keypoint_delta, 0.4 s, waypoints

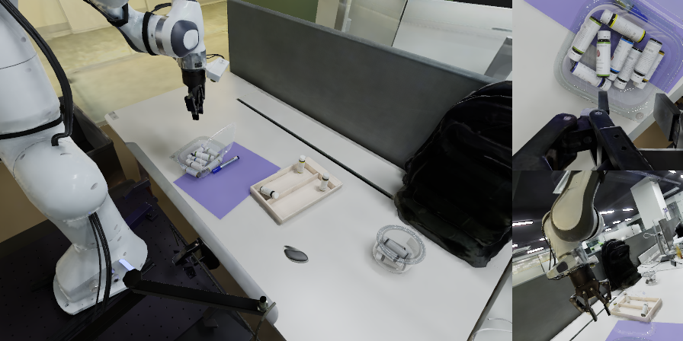R -204 530 824, -3 100 -8, -15 -8 -99, 39. Camera 753, 0 70 71, 100 0 0

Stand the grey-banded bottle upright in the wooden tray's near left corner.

R607447400492492525467503541
